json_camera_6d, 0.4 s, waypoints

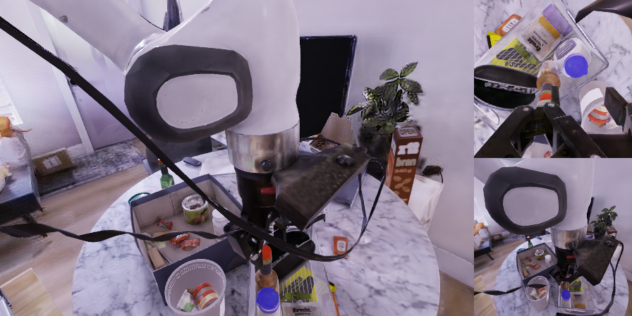R 50 145 404, 10 87 48, -72 40 -57, 53. Camera 568, -9 -88 -46
{"arm": {"position": [0.050, 0.145, 0.404], "rotation": [0.684, 0.288, -0.670, -0.722, 0.396, -0.567], "gripper": 0.053}}

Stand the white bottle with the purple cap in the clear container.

{"arm": {"position": [0.045, 0.148, 0.400], "rotation": [0.669, 0.294, -0.683, -0.739, 0.364, -0.567], "gripper": 0.053}}
